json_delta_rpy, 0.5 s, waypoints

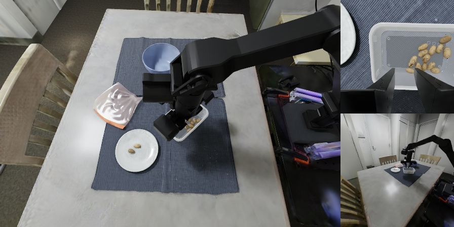R 456 50 79, 6 -2 -100, -65 -76 -3, 25. Camera 478 250 527, 3 -44 -90, -100 -7 0

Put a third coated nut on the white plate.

{"arm": {"position": {"x": -17.2, "y": -9.7, "z": -1.9}, "rotation": {"roll": 0.9, "pitch": 3.3, "yaw": -6.4}}}
